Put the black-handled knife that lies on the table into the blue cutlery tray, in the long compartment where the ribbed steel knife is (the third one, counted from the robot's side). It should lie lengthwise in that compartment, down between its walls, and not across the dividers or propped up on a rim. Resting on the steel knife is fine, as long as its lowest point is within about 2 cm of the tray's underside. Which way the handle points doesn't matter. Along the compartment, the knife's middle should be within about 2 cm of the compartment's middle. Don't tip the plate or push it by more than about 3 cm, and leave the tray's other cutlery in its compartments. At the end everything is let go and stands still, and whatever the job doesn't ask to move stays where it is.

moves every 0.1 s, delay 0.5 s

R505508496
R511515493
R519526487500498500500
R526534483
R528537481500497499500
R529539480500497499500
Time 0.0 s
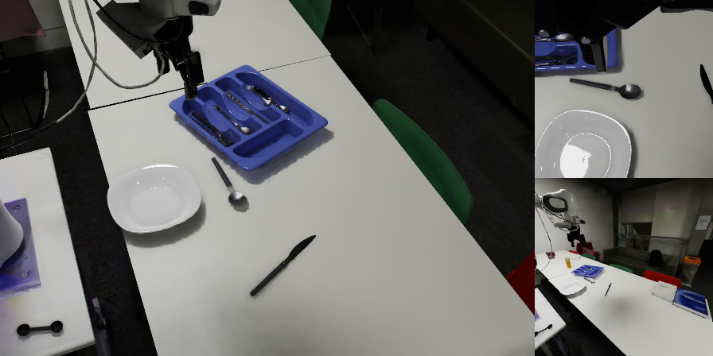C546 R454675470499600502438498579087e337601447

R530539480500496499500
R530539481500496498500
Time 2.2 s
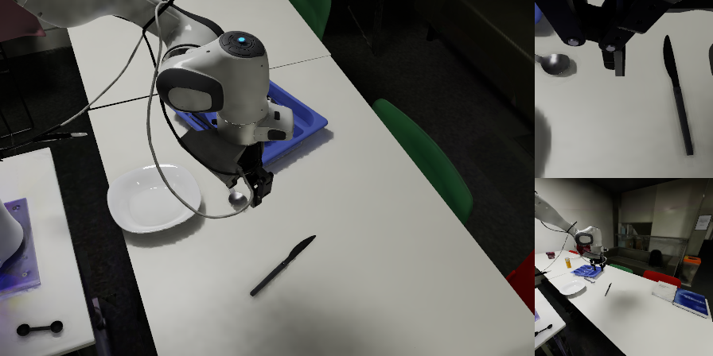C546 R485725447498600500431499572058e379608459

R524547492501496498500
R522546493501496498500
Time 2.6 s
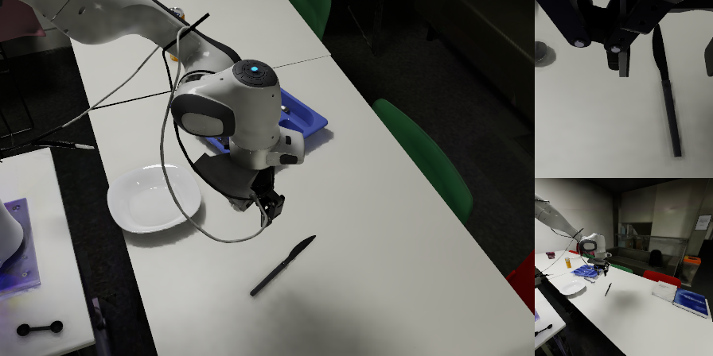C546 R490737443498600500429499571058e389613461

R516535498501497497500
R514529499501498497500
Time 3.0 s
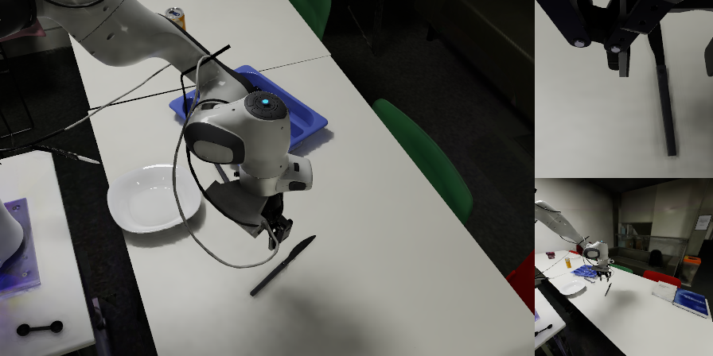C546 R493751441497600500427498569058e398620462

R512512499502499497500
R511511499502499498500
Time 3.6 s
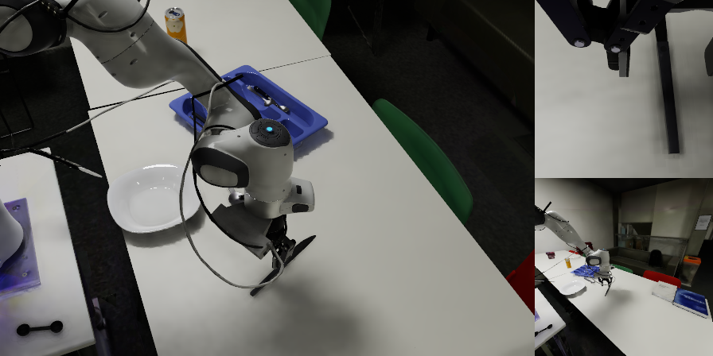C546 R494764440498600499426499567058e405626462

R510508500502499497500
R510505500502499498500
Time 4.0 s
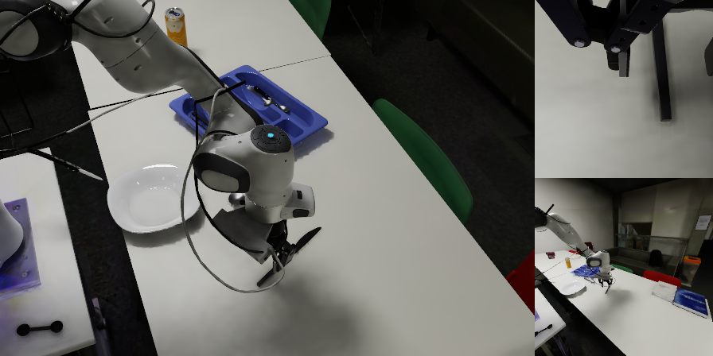C546 R494767440497600499426499567058e406628462

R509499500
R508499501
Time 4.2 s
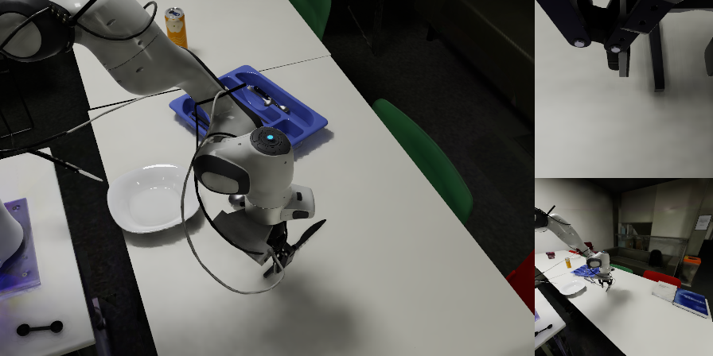C546 R494768440498600499426499567058e407629462

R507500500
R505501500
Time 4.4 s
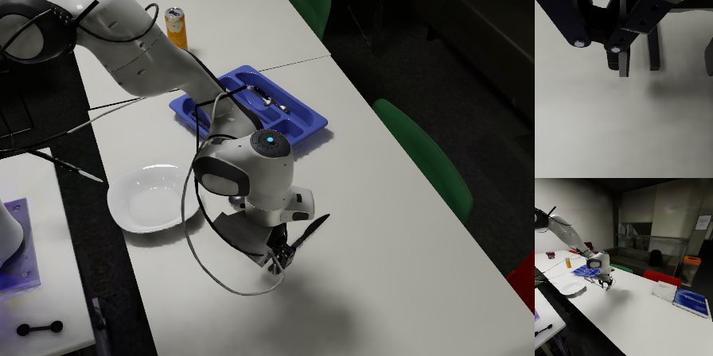C546 R494769440498600499426499567058e407629462

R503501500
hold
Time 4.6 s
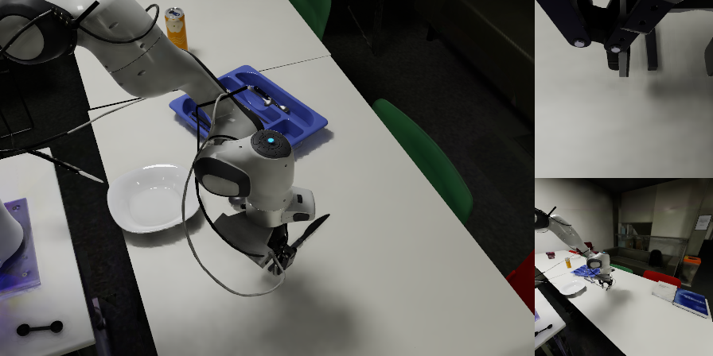C546 R495769440498600499426499567058e407629462

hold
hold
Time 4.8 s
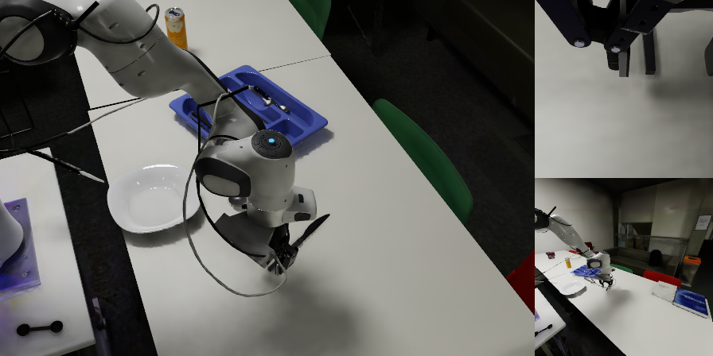C546 R496768440499600500425499567058e407630461

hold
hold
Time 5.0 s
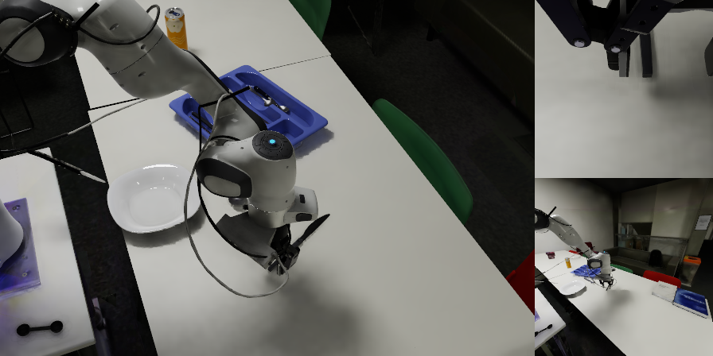C546 R497768440499600501425499566058e408630461

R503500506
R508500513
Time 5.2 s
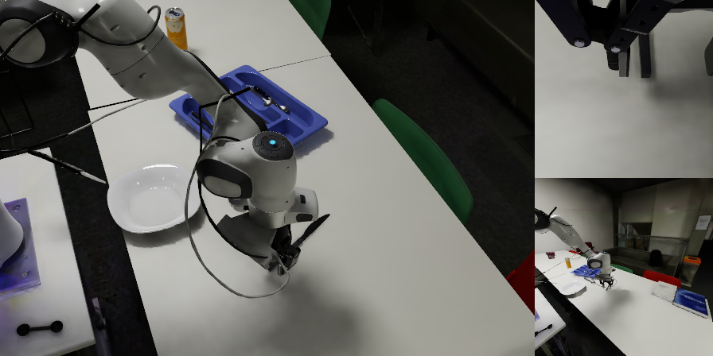C546 R497769440499600501425499566058e408630461

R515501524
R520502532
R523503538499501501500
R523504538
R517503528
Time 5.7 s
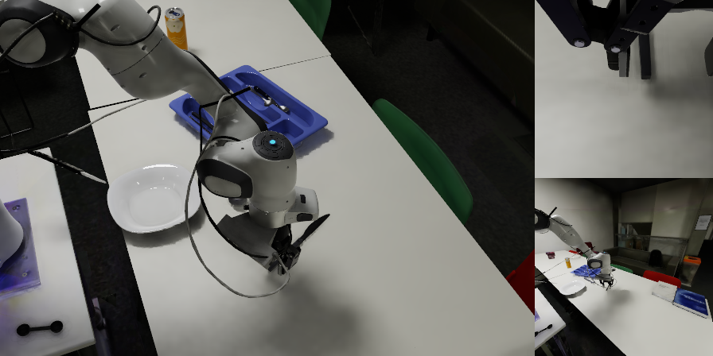C546 R497768441500600501425499566058e408630461

R514505522498502503500
R511506517498502503500
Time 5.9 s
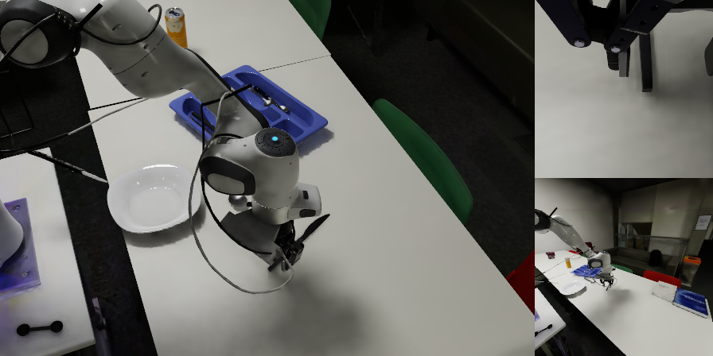C546 R500768445501600501424500565058e409631462

R508505512498502503500
R505509509498502503500
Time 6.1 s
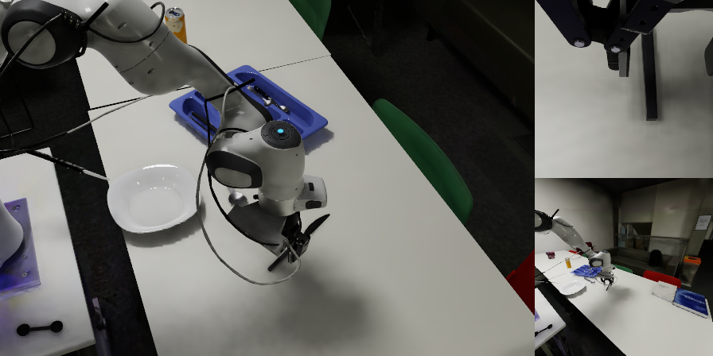C546 R504769451502600502424500565058e410633464

R502511506498502503500
R500512504498502503500
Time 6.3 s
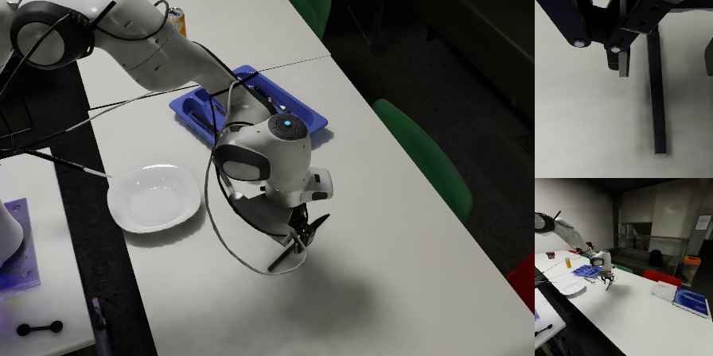C546 R507769456502600502424501564058e411635466

R500511503498502502500
R500510502499502502500
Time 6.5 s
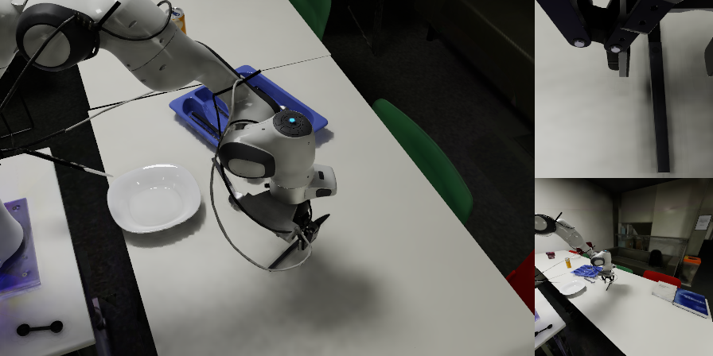C546 R509770458502600502424501564058e412637467

R500509501
R500509501
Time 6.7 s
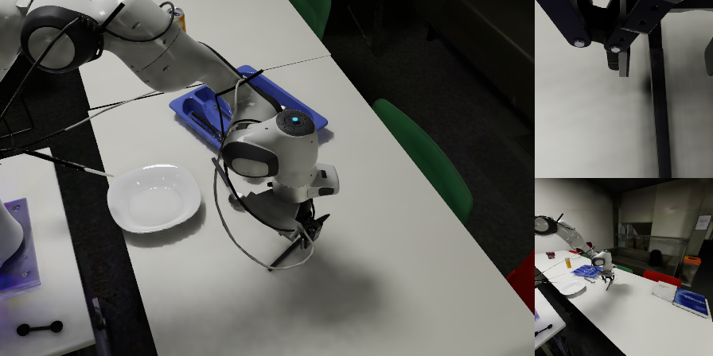C546 R510772459502600501424500564058e413638467

R500508501
R500506501
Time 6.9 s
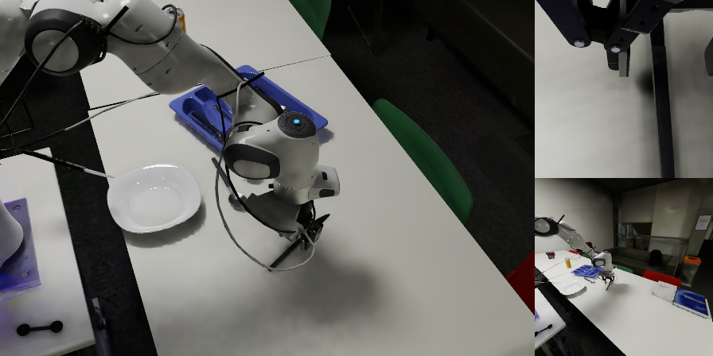C546 R510774459501600501423500564058e414639468

R501503501
hold
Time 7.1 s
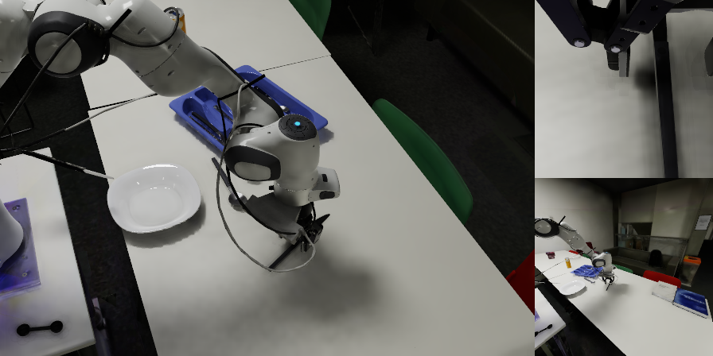C546 R510775459501600501423500564058e414640468

hold
hold
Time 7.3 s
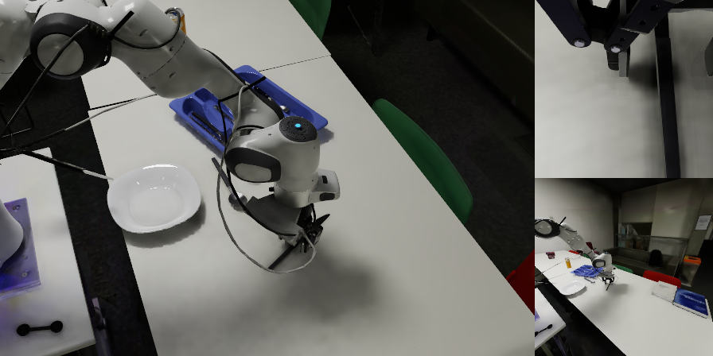C546 R509776459500600501423500564058e415641468

hold
hold
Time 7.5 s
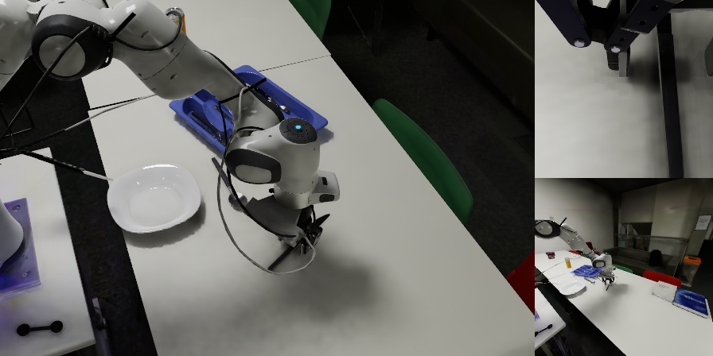C546 R509777459500600501423499564058e415642468

hold
hold
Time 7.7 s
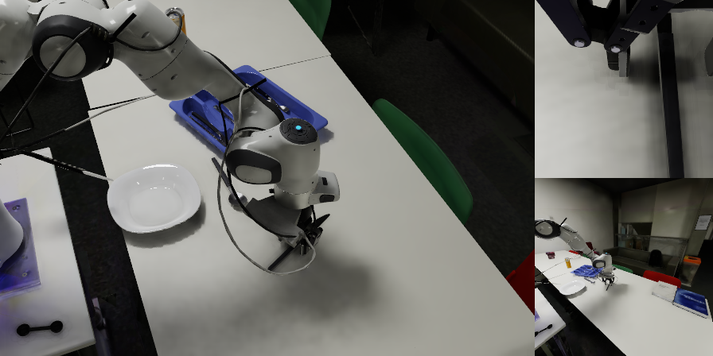C546 R509777459500600501423499564058e415642468

hold
hold
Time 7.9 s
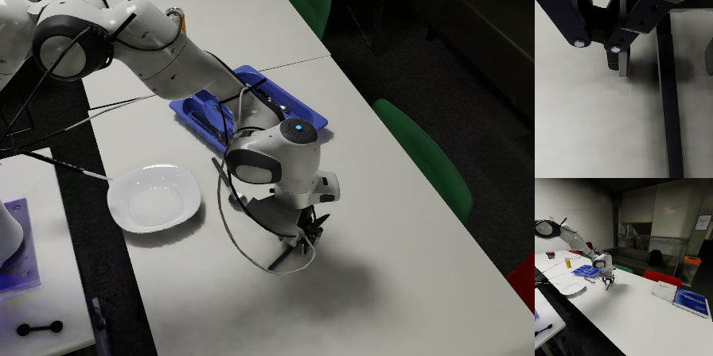C546 R510777460500600501424500565058e415642468

hold
R499500499499499501460
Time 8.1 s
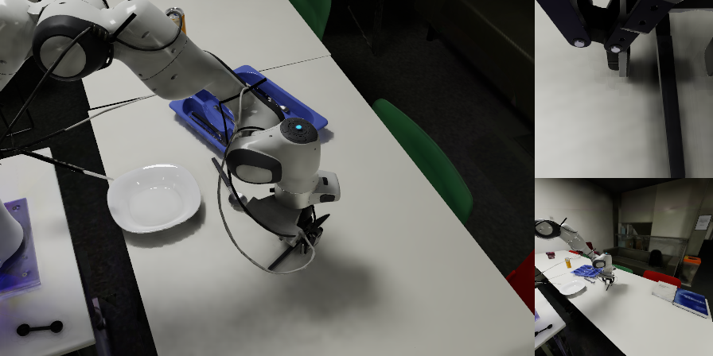C546 R510777460500600501425500566058e415642468

R499500499499499501460
R499500499499499501460
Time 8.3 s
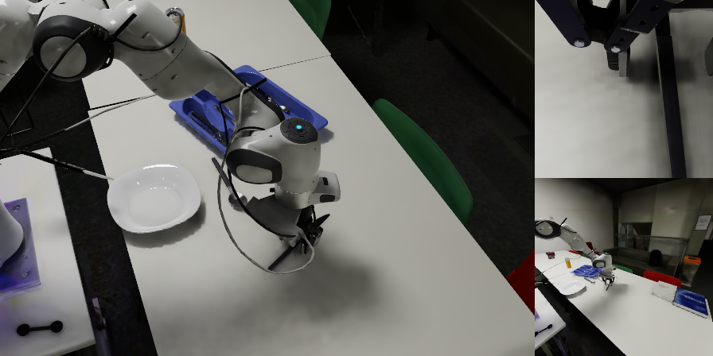C546 R510777460500600501425500566058e415642468

R499500499499500501460
R499499500500500500462
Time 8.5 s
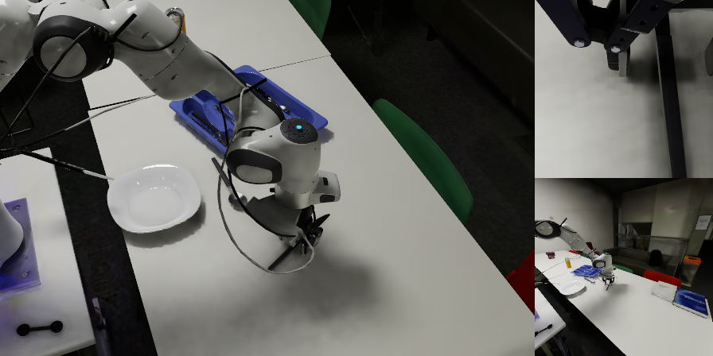C546 R510777460500600501425500566058e415642468

R499499500500500500472
R499499500500500500481
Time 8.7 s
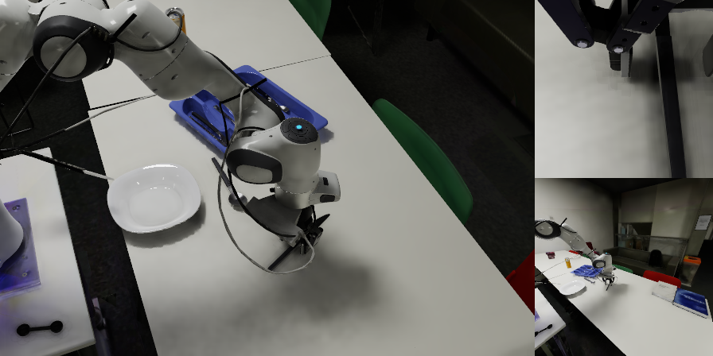C546 R510777460500600501425500566046e415642468

R499499500500500500488
R499499500500500500489
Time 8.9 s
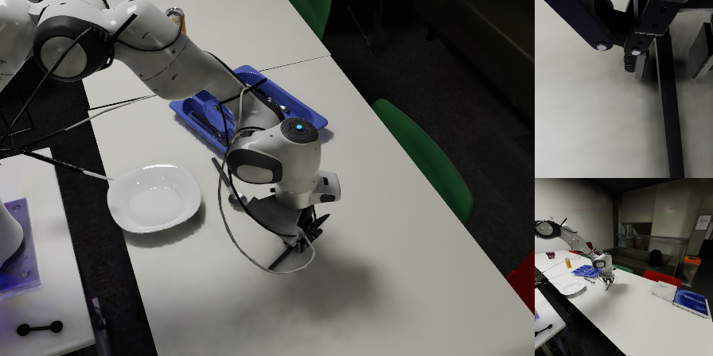C546 R510777460500600500424500566028e415642468

R499499500500500500489
hold
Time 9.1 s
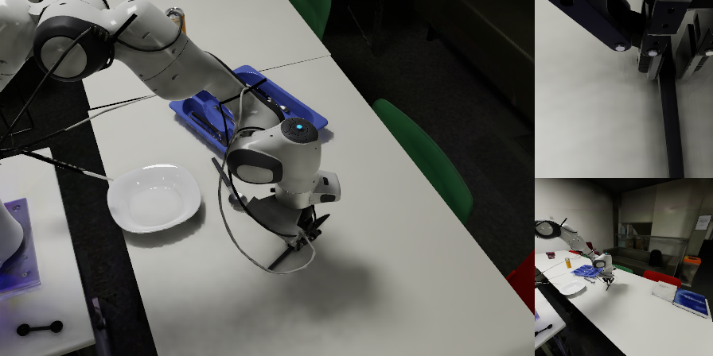C546 R510777460500600500425500566011e415642468

hold
hold
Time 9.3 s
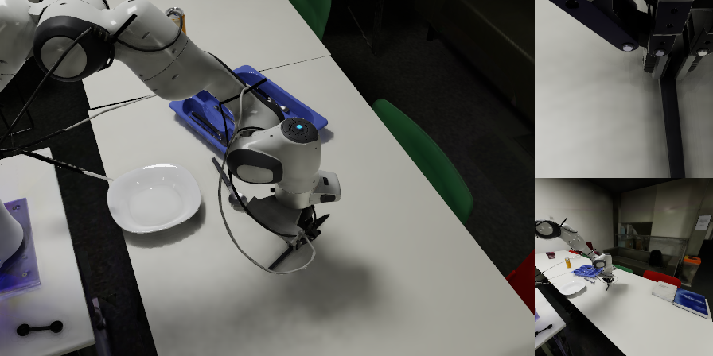C546 R510777460500600500425500566011e415642468

hold
R499489500
R499479500
R498461500
R498445499
R495435503500506501490
R492432508500511501490
R487442520500515500490
R482454531499518500490
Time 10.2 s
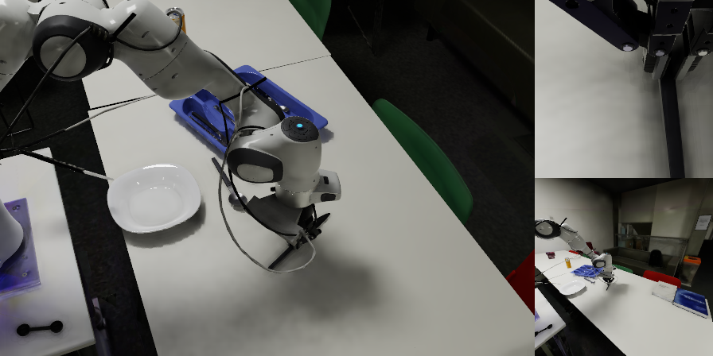C546 R510775460500600500424500565011e414641468

R478473540499519501490
R475487544499519501490
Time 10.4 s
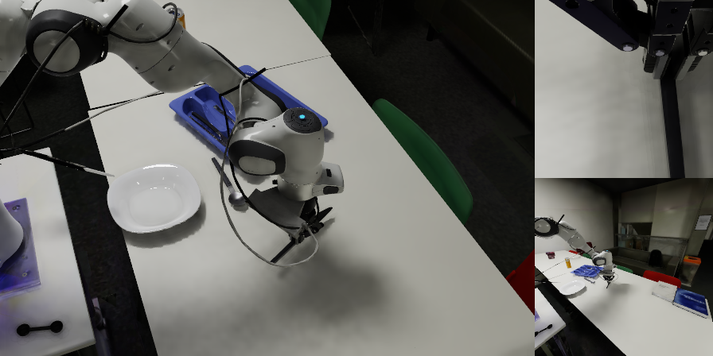C546 R512766459500600500425500566011e412637468

R477495541499518501490
R478499539499518500490
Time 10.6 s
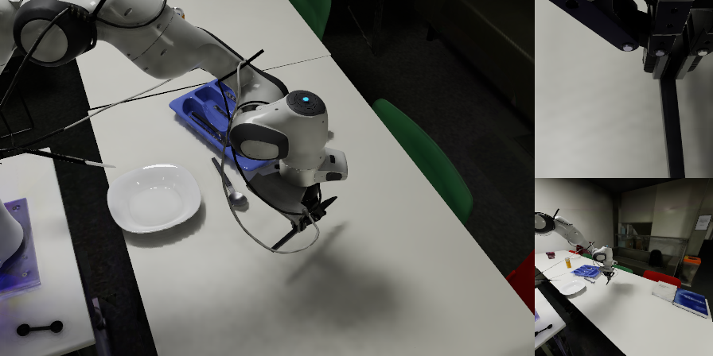C546 R512756461500600501430499572011e409633468

R480499538499519500490
R481498536500518499490
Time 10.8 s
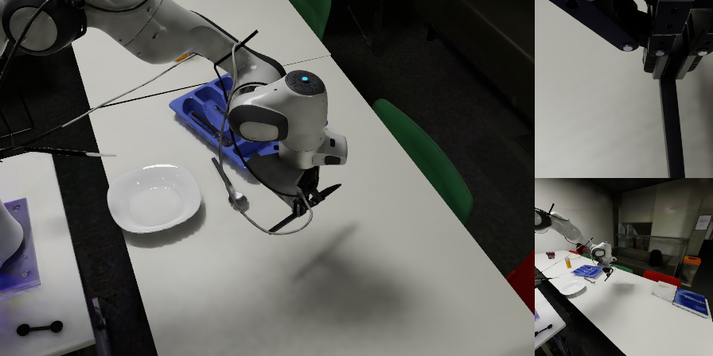C546 R511751467500600501437499578011e406629470

R482497538500518499490
R482497540500518498490
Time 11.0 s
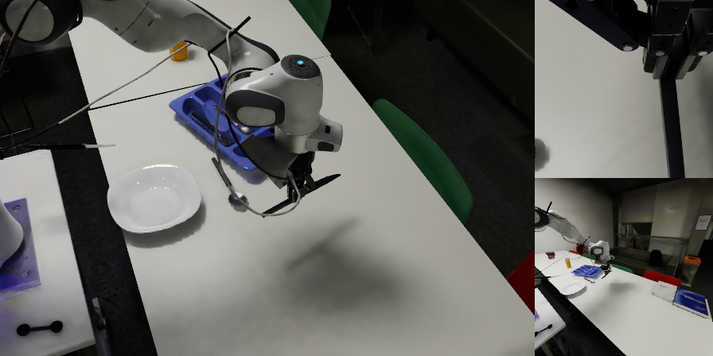C546 R508750475499600501445499583011e404628473

R484497538500518498490
R484497540501518498490
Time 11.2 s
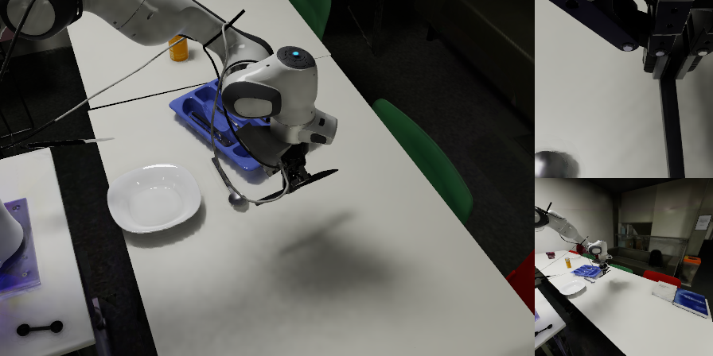C546 R506751482499600500453499588011e402628476

R484498541501519498490
R485498539501518498490
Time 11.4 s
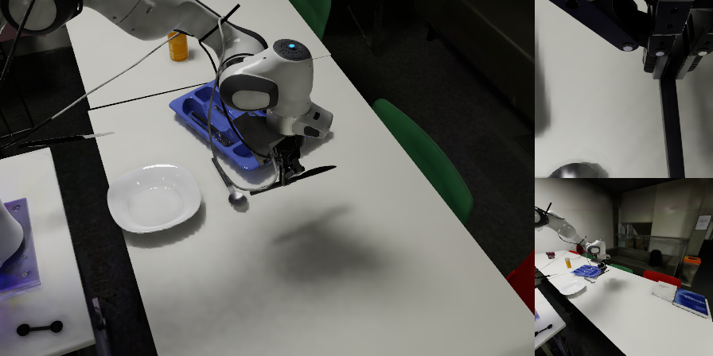C546 R504751488498600500461500592011e401628479

R485499540501519498490
R485500542501519498490
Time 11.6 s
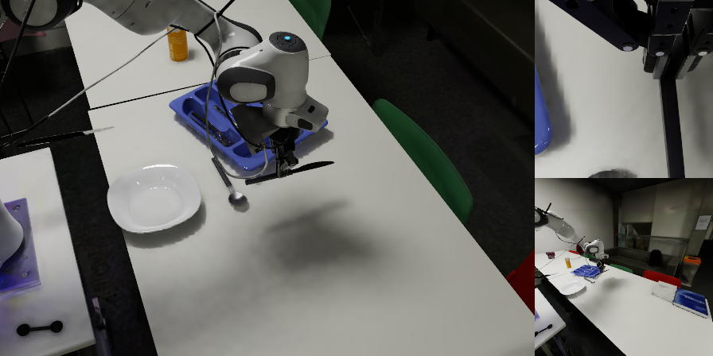C546 R502751494498600499469500595011e400627481

R486500540502519499490
R487501541502519499490
